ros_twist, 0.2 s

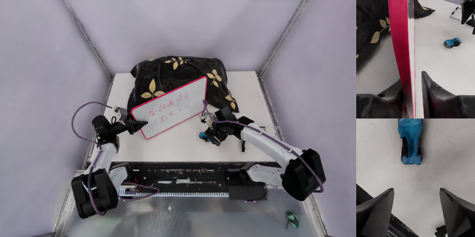R 204 -166 77, 25 32 -91, 80 -61 1, 64. L 251 211 187, 48 -88 -2, -87 -47 10, 14. Camera -111 13 855, 49 3 -87, 1 -100 -3

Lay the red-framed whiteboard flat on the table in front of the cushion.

right_twist: {linear: {x: 0.000, y: -0.004, z: -0.002}, angular: {x: -0.01, y: 0.00, z: 0.01}}
right_gripper: {position: 0.065}
left_twist: {linear: {x: -0.003, y: -0.001, z: -0.074}, angular: {x: 0.00, y: -0.03, z: 0.01}}
left_gripper: {position: 0.013}
